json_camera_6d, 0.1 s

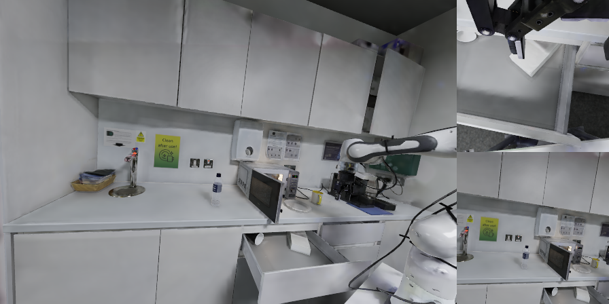R 633 271 802, -16 99 2, 91 14 40, 88. Camera 466, 11 -99 -10
{"arm": {"position": [0.633, 0.271, 0.802], "rotation": [-0.392, -0.081, 0.917, 0.907, 0.136, 0.399], "gripper": 0.088}}

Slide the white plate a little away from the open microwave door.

{"arm": {"position": [0.608, 0.275, 0.840], "rotation": [-0.494, -0.088, 0.865, 0.857, 0.119, 0.502], "gripper": 0.088}}
